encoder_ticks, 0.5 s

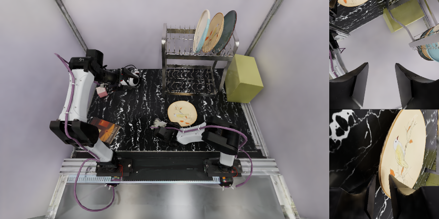R joints 67 108 49 -4 49 -12, 250 -48 29, 82 -1 -57, 53 -39 75, 23. L joints 0 96 109 -82 44 -83, 331 165 343, 26 -69 -67, 90 -9 43, 47. Camera -119 10 853, 51 1 -86, 0 -100 -1
2814,3276,2608,2005,2607,1917,23,2043,3145,3288,1115,2549,1103,47

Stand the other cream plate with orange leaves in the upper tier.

2865,3241,2648,1931,2650,1984,24,2043,3145,3288,1115,2549,1103,46
